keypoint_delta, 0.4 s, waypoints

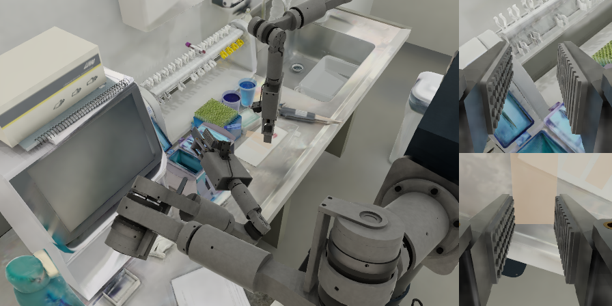R 116 827 841, 1 100 0, 24 -1 97, 25. L -79 743 758, -45 3 89, 78 50 38, 28. Camera 961, 0 73 68, 100 0 0

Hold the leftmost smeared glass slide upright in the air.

R494464492514500504486500497 L483526495543471512546449519
